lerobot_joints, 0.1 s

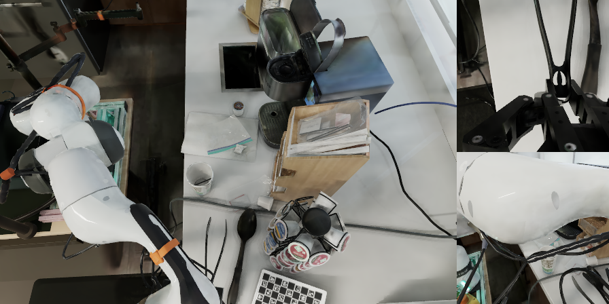R joints -58 50 -6 -55 26 85 37, 420 -549 111, 16 45 -88, 97 -22 6, 20. Camera 473 -572 1002, 4 45 -89, 100 -8 0
{"j1.pos": -57.5, "j2.pos": 49.6, "j3.pos": -6.3, "j4.pos": -55.0, "j5.pos": 25.9, "j6.pos": 84.8, "j7.pos": 36.6, "grip.pos": 23}

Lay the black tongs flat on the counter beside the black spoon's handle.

{"j1.pos": -60.0, "j2.pos": 58.9, "j3.pos": -5.3, "j4.pos": -45.7, "j5.pos": 28.0, "j6.pos": 80.6, "j7.pos": 40.7, "grip.pos": 0}
